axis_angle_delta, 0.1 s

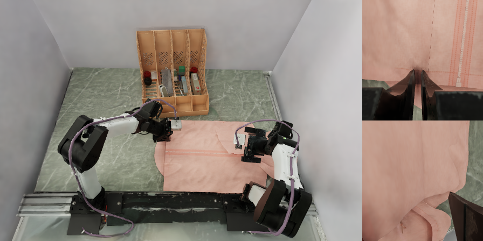R 231 -330 81, 47 43 -77, 88 -14 45, 86. L 282 20 38, 2 -73 -69, -100 -4 2, 6. Camera -169 -1 947, 52 -3 -86, -1 -100 3

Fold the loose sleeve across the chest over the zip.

right position: -1.6 -2.4 -0.5; rotation: 0.57 0.47 -0.68 14.5; gripper: 8.7
left position: 0.4 0.2 0.0; rotation: 0.33 -0.31 0.89 1.6; gripper: 0.0
